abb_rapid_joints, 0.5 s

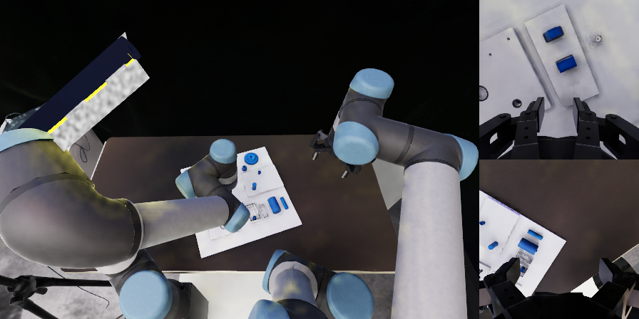R joints -203 -116 116 -88 -89 18, 329 -238 309, -1 3 -100, -65 -76 -1, 85. L joints -227 -87 136 -139 -90 -131, 358 68 56, 0 0 -100, 100 -10 0, 32. Camera -87 9 934, 57 2 -82, 1 -100 -1
T_ROB_R: MoveAbsJ [-203.1,-116.0,115.9,-88.5,-89.0,17.6], vmax, fine, tool0;
T_ROB_R: g_MoveTo 84.9;
T_ROB_L: MoveAbsJ [-226.8,-86.8,136.1,-139.0,-89.8,-131.0], vmax, fine, tool0;
T_ROB_L: g_MoveTo 32.0;

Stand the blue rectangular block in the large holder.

T_ROB_L: MoveAbsJ [-220.4,-87.4,136.8,-139.3,-89.8,-150.1], vmax, fine, tool0;
T_ROB_L: g_MoveTo 32.1;
